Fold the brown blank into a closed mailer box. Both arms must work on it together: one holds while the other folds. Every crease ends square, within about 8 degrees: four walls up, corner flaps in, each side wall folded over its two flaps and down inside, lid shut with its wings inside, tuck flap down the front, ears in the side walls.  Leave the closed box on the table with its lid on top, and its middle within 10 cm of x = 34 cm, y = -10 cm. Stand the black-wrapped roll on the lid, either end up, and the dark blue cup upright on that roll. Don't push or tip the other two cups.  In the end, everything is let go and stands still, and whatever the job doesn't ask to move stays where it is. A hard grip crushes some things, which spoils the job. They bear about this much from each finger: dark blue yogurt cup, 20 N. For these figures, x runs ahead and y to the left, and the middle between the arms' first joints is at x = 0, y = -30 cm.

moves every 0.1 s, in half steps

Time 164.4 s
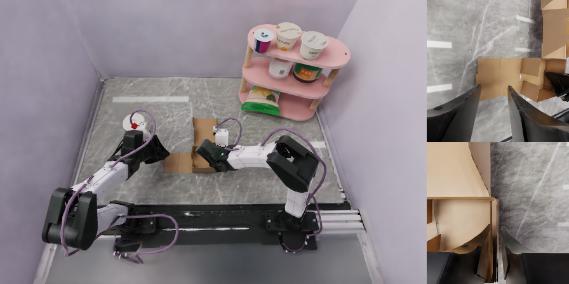C559 R508731365496574567600503503018 L454719369534568565589454502044

hold
hold
R500500500500500500505
R500500500500500500505
hold
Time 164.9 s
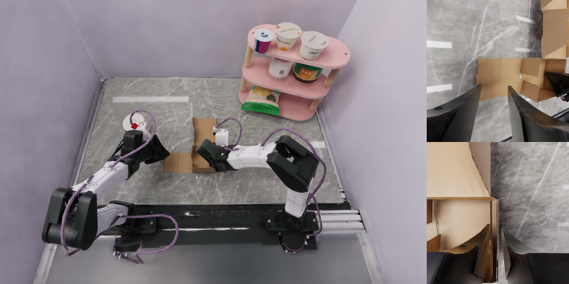C559 R508731365496574567600503503022 L454719369534568565589454502044

hold
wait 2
R500488500510498501500
R502476499519498500500
R502464499533498500500
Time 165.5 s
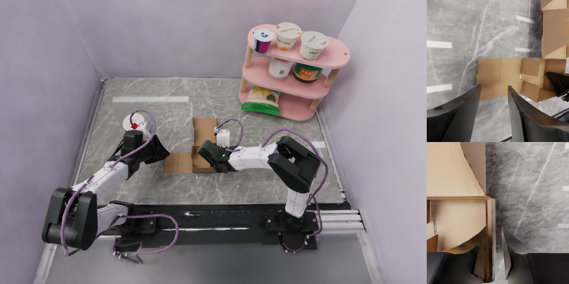C559 R509731365496571570600503503022 L454719369534568565589454502044

R494454499543498501500
R492458498550498501500 L527492494499500510496
R493462500553500502500 L556482491500500522500
R493470504546502501500 L559480488500500522500
